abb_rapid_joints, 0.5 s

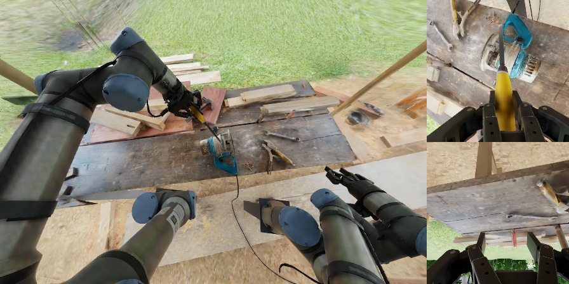R joints -135 -64 -158 -10 120 -214, 233 -531 167, 73 0 -68, 2 100 1, 60. L joints -82 -73 -106 -93 65 153, 394 116 334, 3 -41 -91, -56 75 -36, 26. Camera 74 -7 764, 40 9 -91, 9 -99 -6
T_ROB_R: MoveAbsJ [-134.6,-64.5,-158.0,-10.2,120.5,-213.7], vmax, fine, tool0;
T_ROB_R: g_MoveTo 59.9;
T_ROB_L: MoveAbsJ [-81.9,-73.4,-105.7,-92.9,65.5,153.3], vmax, fine, tool0;
T_ROB_L: g_MoveTo 26.2;

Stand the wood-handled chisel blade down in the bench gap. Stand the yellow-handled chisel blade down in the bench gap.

T_ROB_R: MoveAbsJ [-134.4,-64.4,-157.9,-10.3,120.4,-213.6], vmax, fine, tool0;
T_ROB_R: g_MoveTo 59.7;
T_ROB_L: MoveAbsJ [-110.6,-83.2,-105.7,-58.0,81.5,134.8], vmax, fine, tool0;
T_ROB_L: g_MoveTo 0.0;
